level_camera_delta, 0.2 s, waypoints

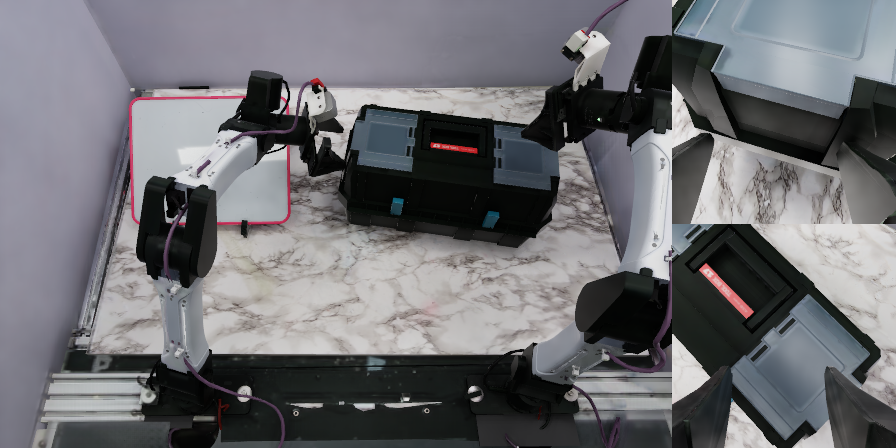R 346 629 547, -51 54 67, 80 2 60, 64. L 6 784 618, 95 29 14, 14 3 -99, 90. Camera 956, 0 88 48, 100 0 0

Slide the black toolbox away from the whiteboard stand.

R500499501501500499501 L543497468494505497501
